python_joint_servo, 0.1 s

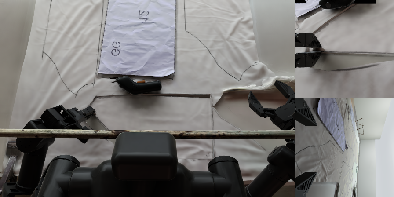R joints 16 -15 -63 -140 -20 52 69, 376 -443 217, 89 38 -25, 40 -92 2, 108. L joints 26 36 23 -139 -41 -27 -80, 312 245 23, 46 -29 -84, -60 60 -53, 10. Camera 16 -15 1096, 32 0 -95, 1 -100 0
right.servo_j([0.286, -0.255, -1.107, -2.435, -0.351, 0.905, 1.202])
right.gripper.move(0.108)
left.servo_j([0.462, 0.621, 0.409, -2.432, -0.720, -0.472, -1.396])
left.gripper.move(0.010)

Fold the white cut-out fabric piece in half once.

left.servo_j([0.462, 0.621, 0.409, -2.431, -0.721, -0.473, -1.394])
left.gripper.move(0.007)
